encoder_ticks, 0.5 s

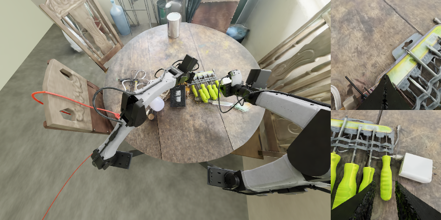R joints -4 115 69 -3 -21 -21, 499 -284 48, 63 31 -71, 42 -91 -1, 34. L joints -36 159 146 -35 -11 -11, 569 -66 45, 64 -25 -73, -37 -93 -1, 0. Camera 122 -20 589, 32 12 -94, 14 -99 -8
2005,3355,2828,2019,1811,1808,34,1637,3852,3704,1655,1928,1928,0

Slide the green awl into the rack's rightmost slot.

1970,3193,2843,1843,1785,1778,60,1631,3785,3648,1677,1922,1930,0
